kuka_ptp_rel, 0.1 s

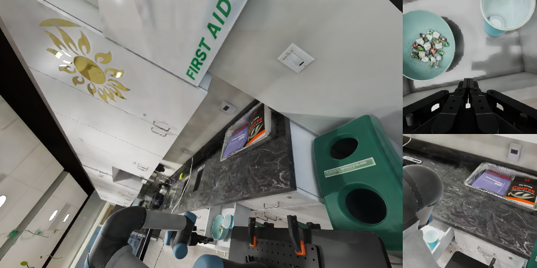R joints -111 -48 110 -156 -100 79, 134 583 181, 20 1 -98, -19 -98 -5, 1. Camera 59 -550 767, 57 79 -22, 24 -42 -88

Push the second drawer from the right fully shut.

PTP_REL {A1 0.95, A2 0.02, A3 0.43, A4 -0.57, A5 -1.42, A6 0.15}
GRIP(0.0)
